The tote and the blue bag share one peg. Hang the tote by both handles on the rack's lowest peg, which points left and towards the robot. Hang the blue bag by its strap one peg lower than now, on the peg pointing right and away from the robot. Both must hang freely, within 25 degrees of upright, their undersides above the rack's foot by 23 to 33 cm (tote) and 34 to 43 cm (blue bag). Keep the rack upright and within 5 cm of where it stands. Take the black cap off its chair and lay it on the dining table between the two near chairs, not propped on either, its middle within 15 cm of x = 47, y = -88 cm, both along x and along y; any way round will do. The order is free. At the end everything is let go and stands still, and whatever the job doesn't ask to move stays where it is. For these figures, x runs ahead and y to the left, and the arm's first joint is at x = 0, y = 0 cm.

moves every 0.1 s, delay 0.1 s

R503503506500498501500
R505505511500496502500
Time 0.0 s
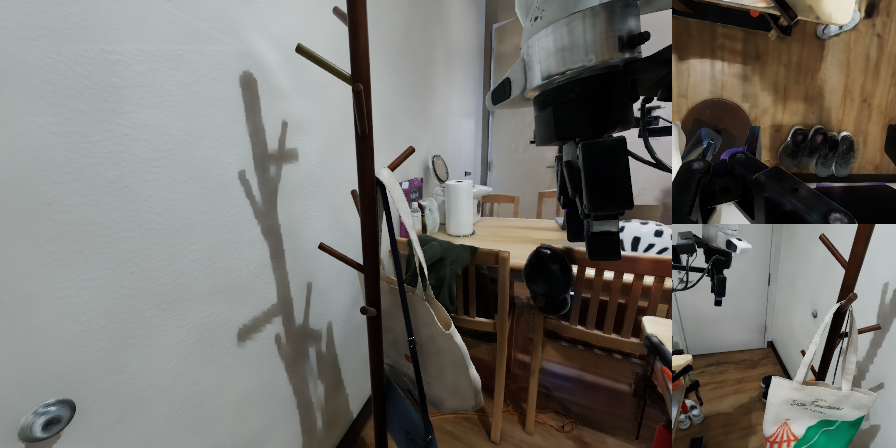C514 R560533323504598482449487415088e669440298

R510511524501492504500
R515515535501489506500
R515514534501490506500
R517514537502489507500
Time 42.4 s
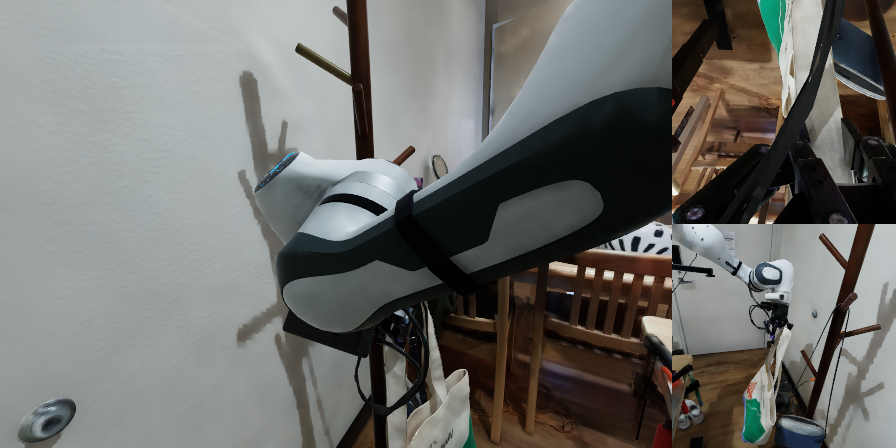C514 R515581362541588525428514568028e579482278

R452519517502521499490
R452520519502520499490
R453521521502520499490
R460518519502517499490
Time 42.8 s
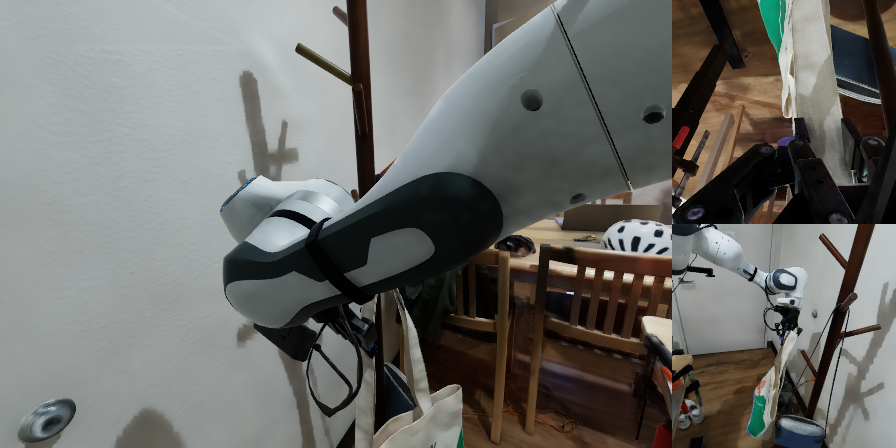C514 R503587366545588517442514580028e568493291

R467520524501515499490
R473522528501513499490
R483524533502510499490
R492525538502507500490
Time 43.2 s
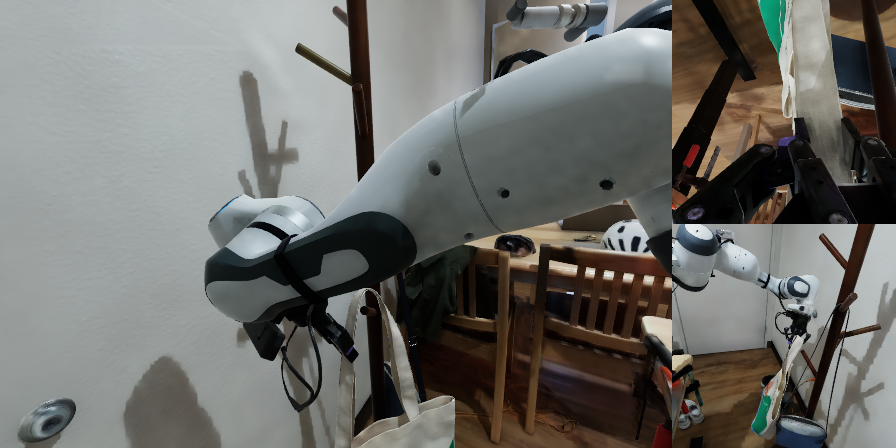C514 R496594374548587511453515587028e563503307

R495517528502505500490
R497516525502504500490
R497517524501503501490
R497519525
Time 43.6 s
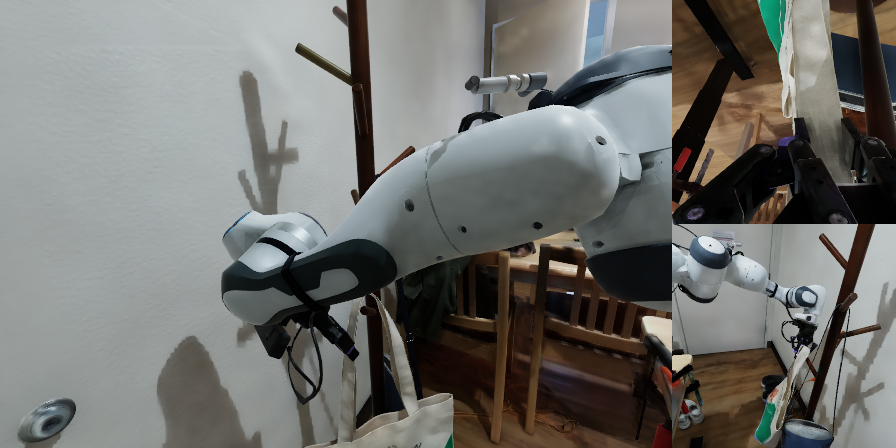C514 R498602383550586510456515589028e561510316

R498520527501502502490
R496516524501501502490
R495515520
R494513516
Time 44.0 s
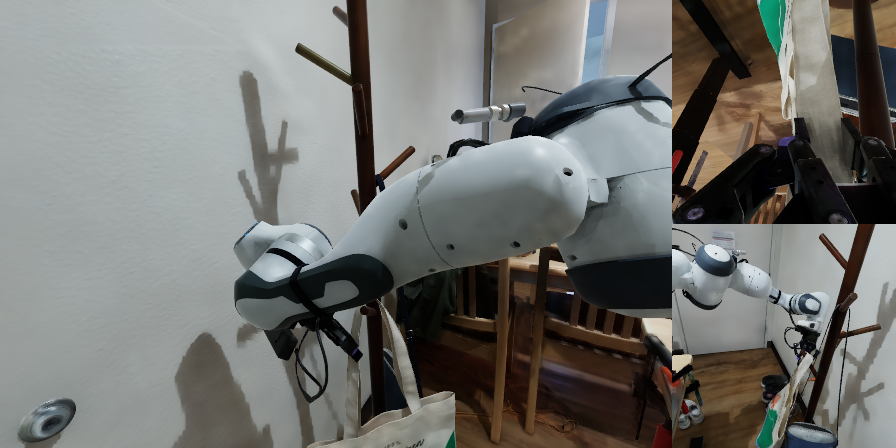C514 R500608389551586509458515589028e561515321

R493512514501501503490
R493510512501501503490
R493509511501501503490
R493508510501501503490
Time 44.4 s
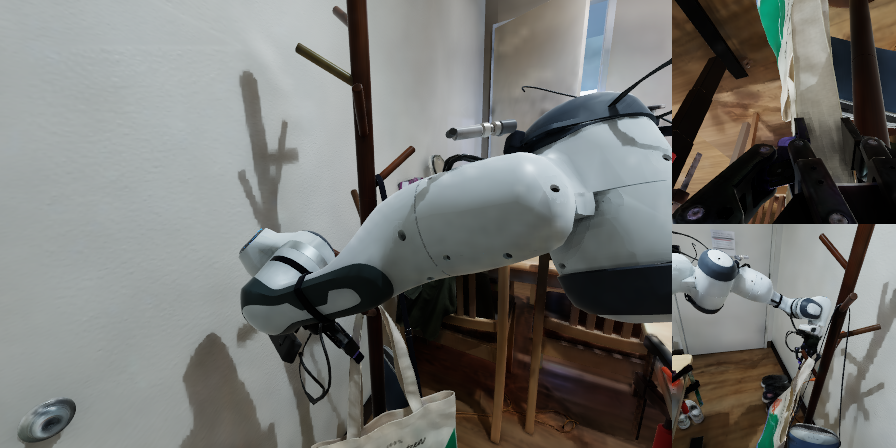C514 R500612392551586510457515589028e561517323

R493508509500501503490
R492507508500501503490e501499515
R493507508500501503490e501498515
R493506508501502503490
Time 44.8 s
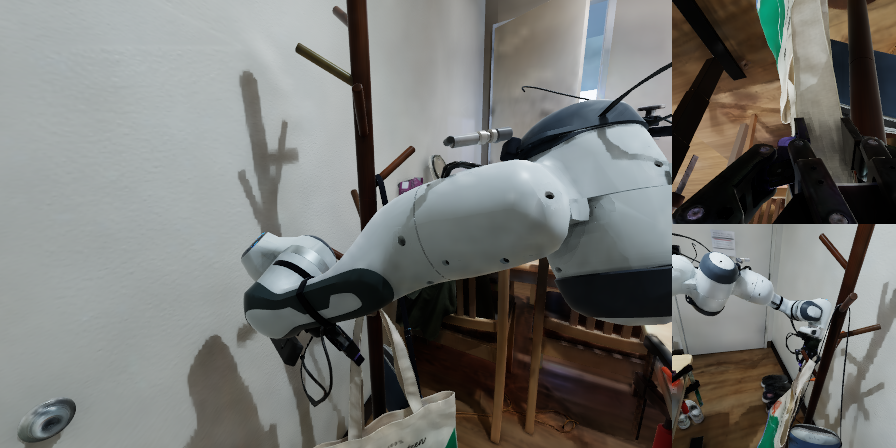C514 R500614393550586510457515589028e561519324

R493501506501502503490
R493497504501503502490
R493496503502503502490
R493495503502503502490
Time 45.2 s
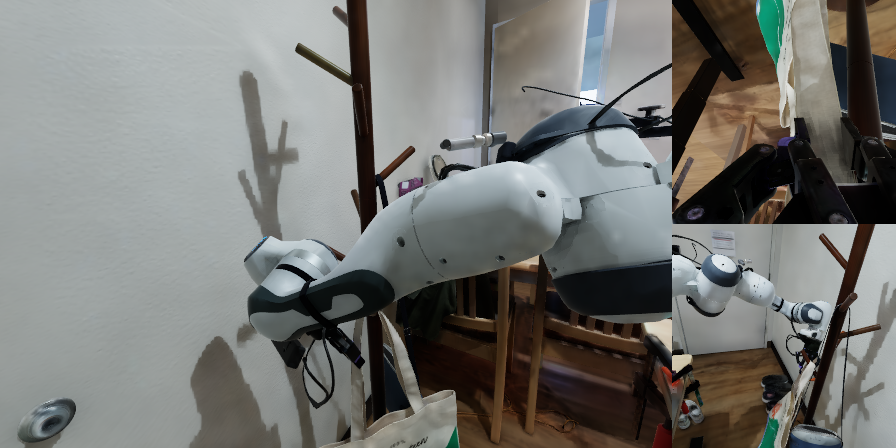C514 R501616394550586510456516588028e562519326

R493495503502503502490
R493495503502503502490
R493495502501503503490
R493495502501502503490
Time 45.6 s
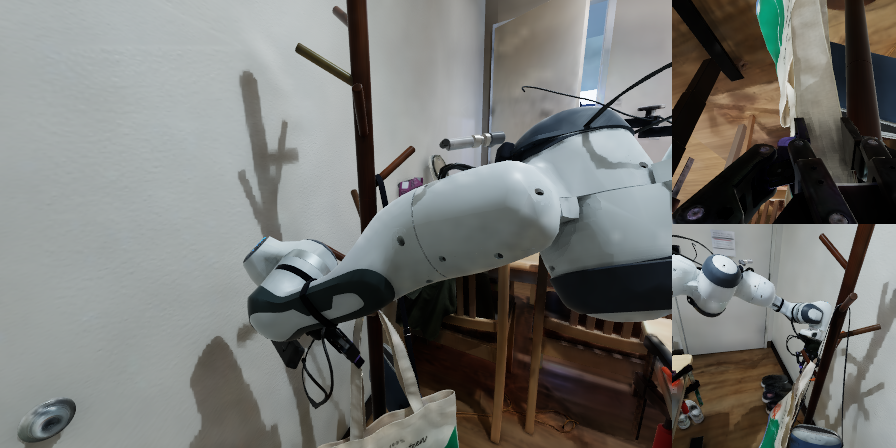C514 R500616395550586510457515589028e562519327

R495495501
R497496501
R500498501
R502500502
